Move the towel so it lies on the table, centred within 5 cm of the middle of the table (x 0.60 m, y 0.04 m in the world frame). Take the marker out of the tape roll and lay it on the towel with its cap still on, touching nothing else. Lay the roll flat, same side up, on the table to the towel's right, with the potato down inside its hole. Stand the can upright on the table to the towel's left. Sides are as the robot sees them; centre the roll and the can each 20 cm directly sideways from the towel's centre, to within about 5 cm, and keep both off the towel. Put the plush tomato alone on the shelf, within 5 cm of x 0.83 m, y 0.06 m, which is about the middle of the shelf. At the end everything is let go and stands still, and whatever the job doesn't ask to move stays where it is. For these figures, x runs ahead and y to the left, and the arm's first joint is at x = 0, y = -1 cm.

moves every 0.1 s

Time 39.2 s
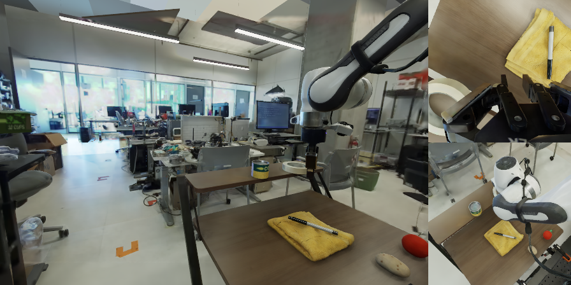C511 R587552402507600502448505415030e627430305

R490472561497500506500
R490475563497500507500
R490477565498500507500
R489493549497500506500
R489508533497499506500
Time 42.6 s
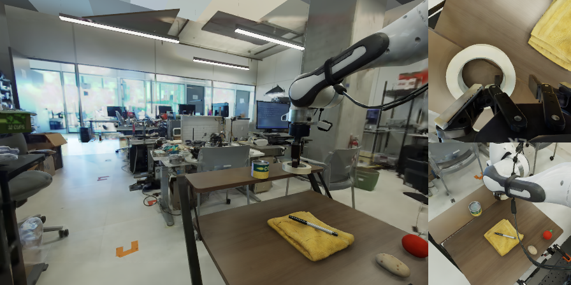C511 R585553424500600497447498415048e625455317

R501513506
R500511507
R500511507
R500512507503500500500
R500512507503500500500
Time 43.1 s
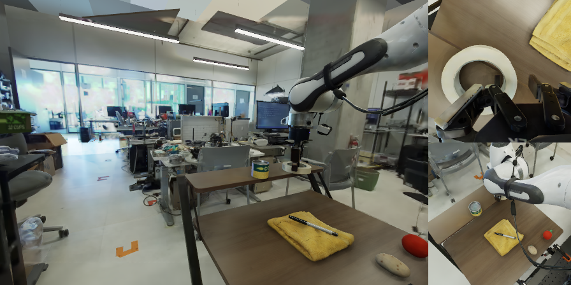C511 R584556424500600497447497415048e625456317

R501509507503500500500
R501507507
R501504507
R501503507
R501503507
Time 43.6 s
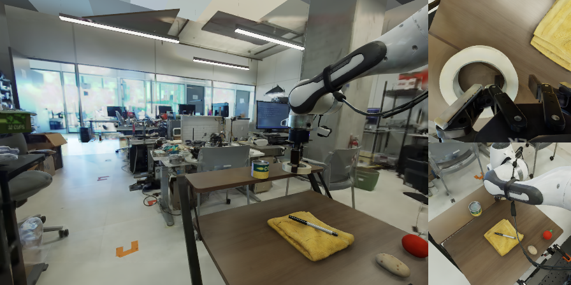C511 R585557424499600498447498415048e625457318

R501503507
R500503505
R500502503
hold
hold
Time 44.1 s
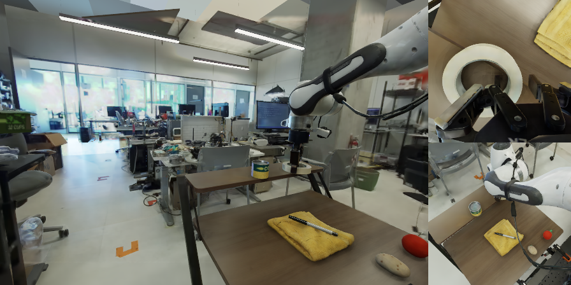C511 R585558426499600499447499415048e625457318

hold
hold
R500499500500500499460
R500499500500500499460
R501499500500500499460
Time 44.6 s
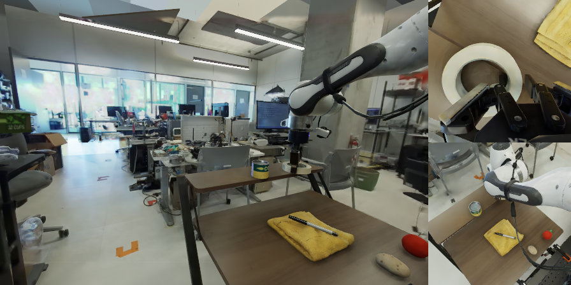C511 R584558426499600500447499415032e625457318

R501499500500500499464
R501499500500500500473
R501499500500500500479
R501499500500500500479
R503488497500502500479
R505478494500503500490
R514477482500506500490
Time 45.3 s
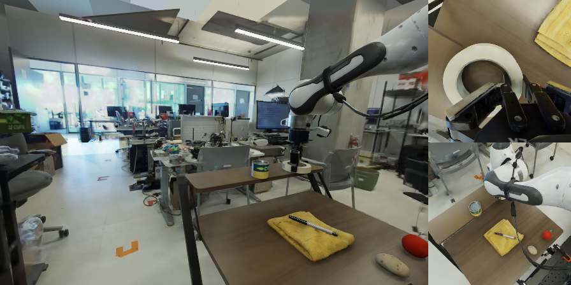C511 R585557426500600500447500415021e625456317

R523479469499509500490
R530483459499511500490
R534490450499512500490
R535495445499513501490
R534498442498513501490
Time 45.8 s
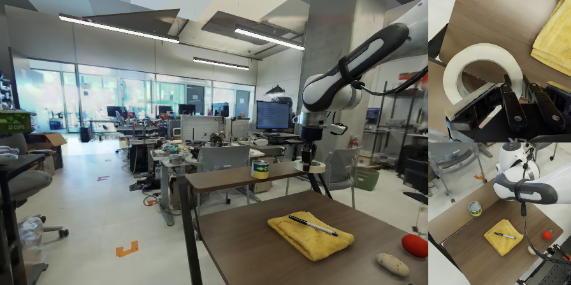C511 R595554417501600501438502422021e629441313

R524497452498510502490
R522501453499510502490
R521505455499511503490
R523510452500512503490
R517507461499510503490
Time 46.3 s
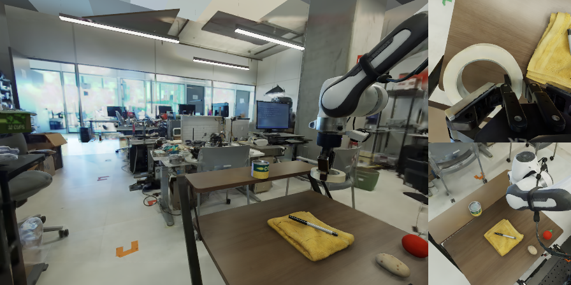C511 R604559405502600500430502428021e633431307

R515513465500511503490
R513518468500511503490
R513526468500513503490
R509519474500510503490
R506524479500510503490
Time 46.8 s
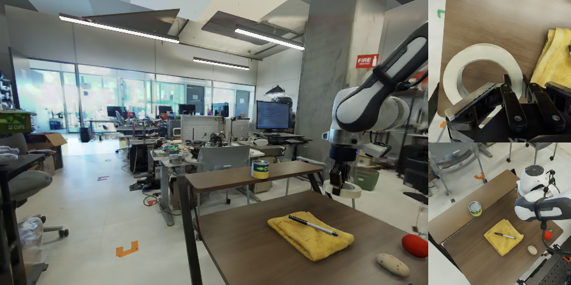C511 R610568395502600500424501435021e634429306

R504529484500511503490
R503535486500512502490
R501531489500510502490
R499530493500510502490
R497526496501509502490
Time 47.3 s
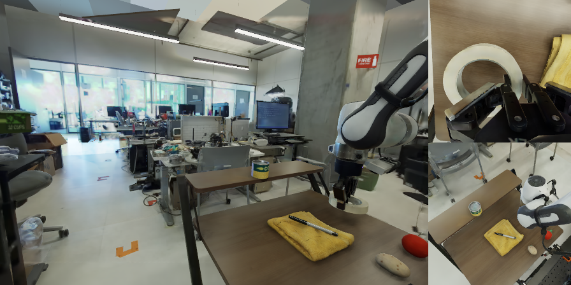C511 R613579391501600499418501443021e634433309

R496523498501509502490
R495521499501508502490
R495518499500507502490
R495513500500506502490
R494510502500505502490
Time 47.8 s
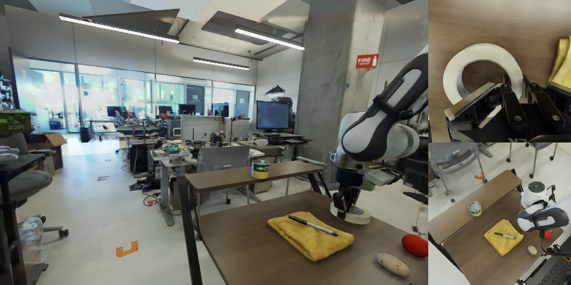C511 R614586390501600499415500447021e633437311

R494509504501505501490
R494510504501504501490
R494511504501504501490
R494511504500504502490
R494508504500504502490
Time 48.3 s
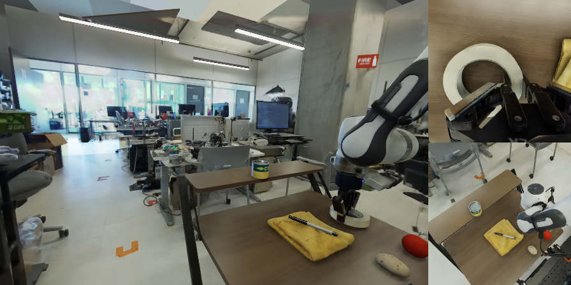C511 R613589390501600500415501448021e632439312

R494505504500504502490
R494503504501503502490
R494502504501503501490
R495502503501503501490
R495501502500503501490
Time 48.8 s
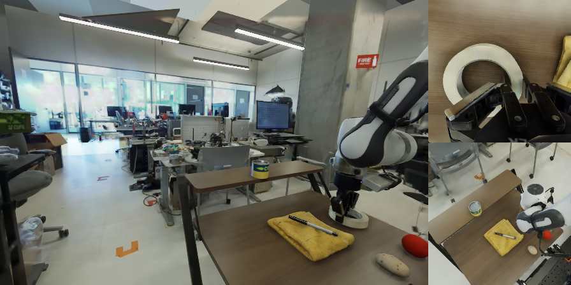C511 R613590390500600500414500449021e632440313

R496501502
R498501501
hold
hold
hold
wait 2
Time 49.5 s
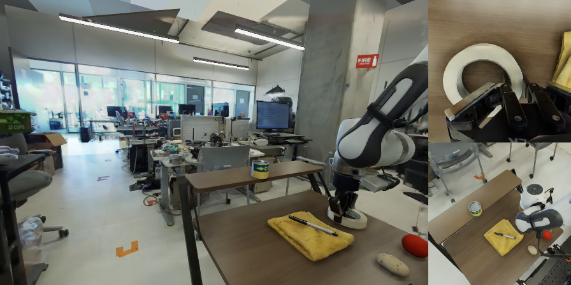C511 R612590391500600500413500451021e632441313

R500499499500500500540
R500499499500500500540
R500488499500500500540
R501478499500500500535
R501463487500500500526
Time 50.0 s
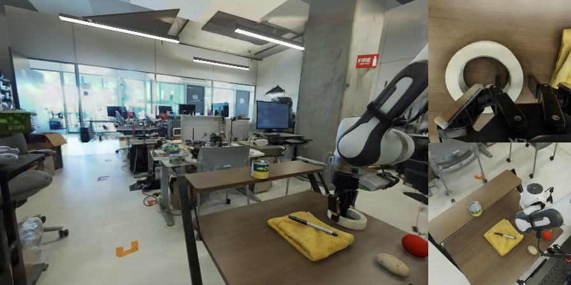C511 R612588392499600501413500451051e632439312

R501451474499501500517
R501453456498501500508
R502459443
R503468439
R503476436498501499500
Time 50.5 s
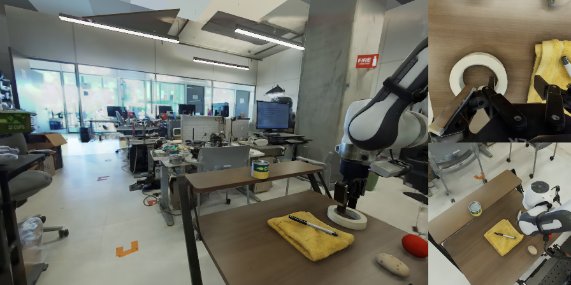C511 R611576382500600500412500452064e632427304

R503480437
R503483440
R503485440500501500500
R503485440
R503485442
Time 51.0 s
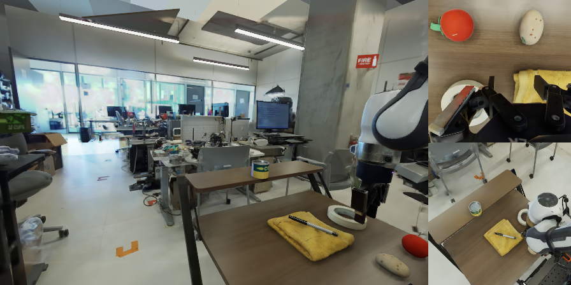C511 R610573364500600499412500453064e632418296

R503487443501501500500
R503488447
R503489453
R503490459
R503491468
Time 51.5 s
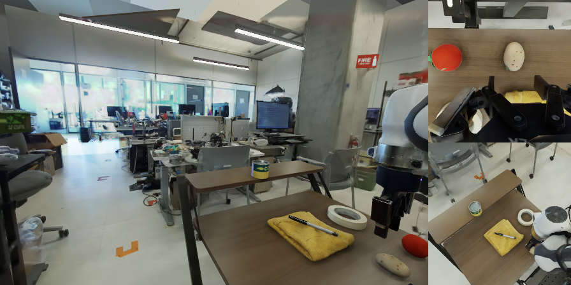C511 R610572349500600499411500454064e632413289

R503496477
R502501484
R502504489
R502506491
R501508492
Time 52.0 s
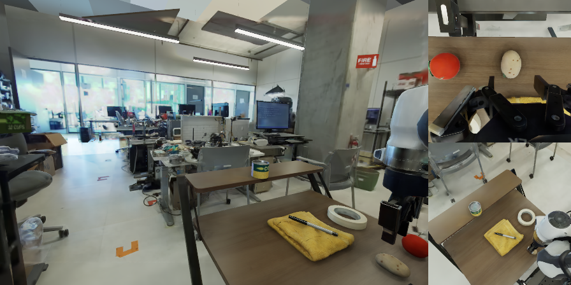C511 R611572346500600499411500455064e632412288

R501510492
R500512493
R500509493
R500506494
R500503495
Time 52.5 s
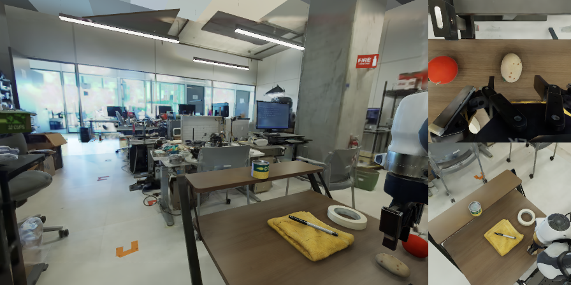C511 R611575345500600499411500455064e631414290

R500501496
R500501496
R500501496
R500501496
R500500497
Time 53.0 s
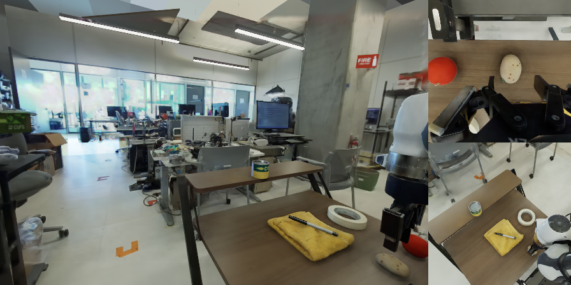C511 R611575344500600500411500454064e631414290

hold
hold
hold
hold
R500510500
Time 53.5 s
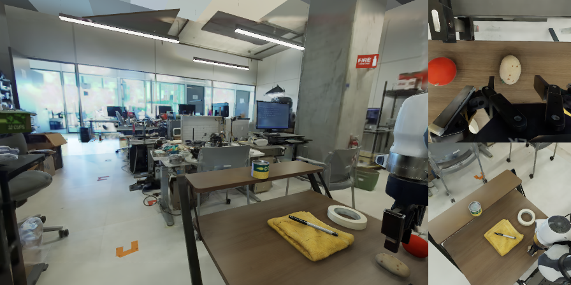C511 R611576343500600500411500454064e631414290

R500519500
R501526500
R501526501
R500525503
R499521506
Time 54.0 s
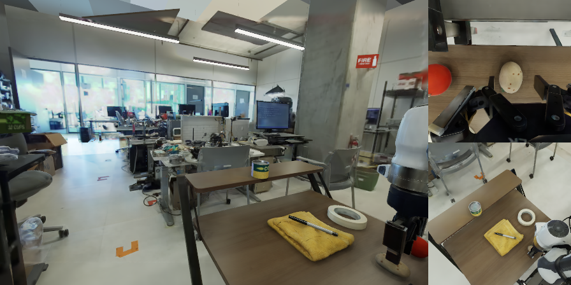C511 R611582342500600500411500454064e629418294

R499518507
R499516507
R499513507
R499512507
R499513507
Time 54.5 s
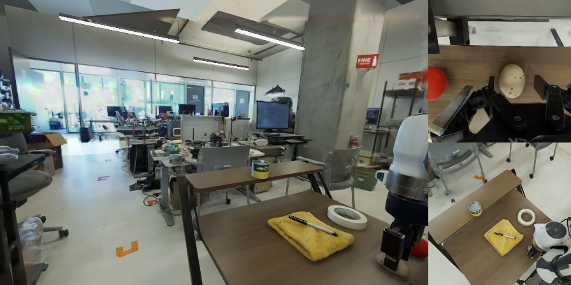C511 R611586342500600500411500454064e628421297

R499513506
R499512506
R499510506
R499507506
R499505506
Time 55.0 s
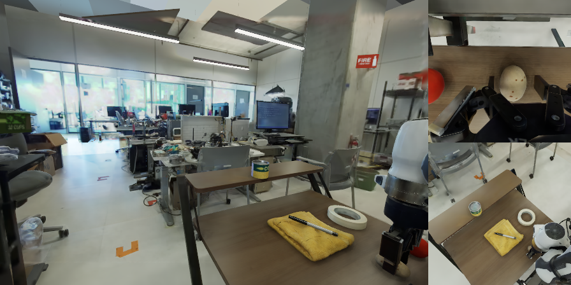C511 R611588342500600500411500454064e627423299

R499504506
R500504506
R500504505
R500503503
R501502501
